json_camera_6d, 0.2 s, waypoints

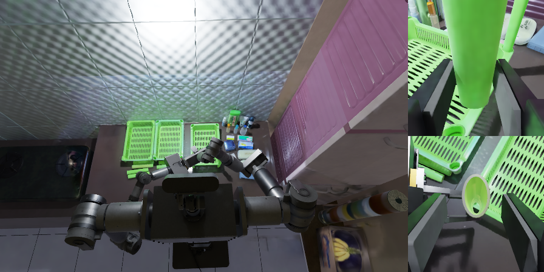R -52 106 1248, -24 3 97, 86 -45 23, 34. L -63 149 1342, 81 -26 53, 51 76 -41, 22. Camera 1419, 0 -46 -89
{"right": {"position": [-0.052, 0.106, 1.248], "rotation": [-0.447, -0.891, -0.079, 0.862, -0.453, 0.228], "gripper": 0.034}, "left": {"position": [-0.063, 0.149, 1.342], "rotation": [0.295, -0.601, -0.743, 0.507, 0.758, -0.411], "gripper": 0.022}}

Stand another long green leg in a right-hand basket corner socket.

{"right": {"position": [-0.053, 0.106, 1.258], "rotation": [-0.446, -0.892, -0.079, 0.863, -0.452, 0.225], "gripper": 0.033}, "left": {"position": [-0.063, 0.148, 1.342], "rotation": [0.296, -0.596, -0.747, 0.504, 0.762, -0.407], "gripper": 0.000}}
